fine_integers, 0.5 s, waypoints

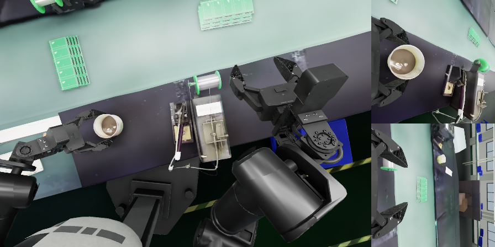R 490 -332 252, 79 24 -57, 28 -96 0, 92. L 282 89 47, 35 -60 -72, -86 -50 0, 82. Camera 327 -180 707, -2 0 -100, 10 -100 -1
48951,-33161,25157,-26410,-3827,-13840,9240,28187,8855,4693,22663,-13016,9068,8192

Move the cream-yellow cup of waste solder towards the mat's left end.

48951,-33161,25157,-26410,-3827,-13840,9240,34756,559,5145,22509,-13030,9203,7278
